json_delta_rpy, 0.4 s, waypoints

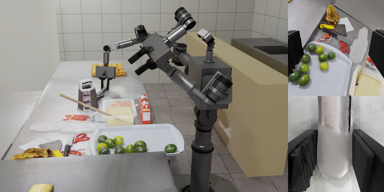R 565 -485 16, 8 28 -96, 96 -29 -1, 33. L 409 428 420, 80 1 -60, 30 -87 39, 72. Camera 514 1774 774, -10 -93 -34, -99 11 0

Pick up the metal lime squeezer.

{"right": {"position": {"x": -14.2, "y": 5.6, "z": 55.5}, "rotation": {"roll": 0.0, "pitch": 0.0, "yaw": -0.2}, "grip": 0.00}, "left": {"position": {"x": -0.2, "y": -1.4, "z": 1.7}, "rotation": {"roll": 0.0, "pitch": -0.1, "yaw": -0.1}}}
